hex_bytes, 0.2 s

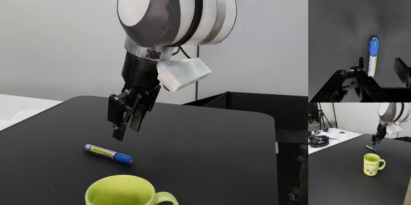R -55 240 598, -24 96 15, -52 0 -85, 53. Camera 316, 0 29 96, 100 0 0

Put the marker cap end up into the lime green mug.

7F97FF803800800800653
